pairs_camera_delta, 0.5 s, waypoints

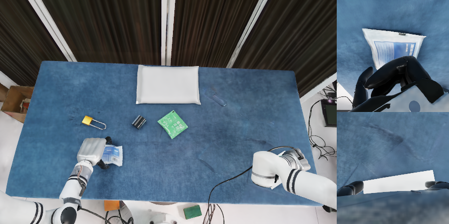R 421 188 852, -27 9 96, 93 -24 28, 97, tips -23 72 138, -29 156 142, -33 83 89, -45 83 72, -61 80 64. L -235 168 864, 38 38 84, 3 -92 40, 84, tips 4 78 137, 15 149 145, 23 84 90, 37 81 75, 53 79 68. Camera 885, 3 -38 -92

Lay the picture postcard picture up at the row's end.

R: position x=-1 y=+0 z=+0 rotation rx=+0.0 ry=-0.1 rz=-0.1 grip=+7 | L: position x=+1 y=-11 z=-26 grip=+7 thumb thumb_x=+0 thumb_y=+1 thumb_z=+0
